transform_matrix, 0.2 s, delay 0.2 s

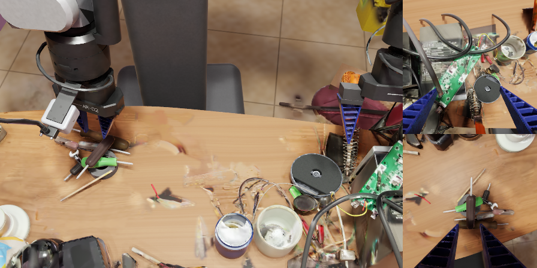R 251 -150 112, 25 -9 -96, -36 -93 0, 37. L 337 336 197, 53 -8 -84, -15 -99 0, 103. Camera 650 36 753, -52 2 -86, 3 100 0
right matrix: 0.901 -0.356 0.247 0.251 -0.345 -0.934 -0.090 -0.150 0.263 -0.004 -0.965 0.112; gripper: 0.037
left matrix: 0.832 -0.150 0.534 0.337 -0.125 -0.989 -0.083 0.336 0.541 0.002 -0.841 0.197; gripper: 0.103

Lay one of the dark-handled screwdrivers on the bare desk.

right matrix: 0.890 -0.392 0.235 0.247 -0.378 -0.920 -0.101 -0.145 0.256 0.001 -0.967 0.108
left matrix: 0.832 -0.152 0.534 0.337 -0.126 -0.988 -0.084 0.336 0.540 0.002 -0.841 0.197
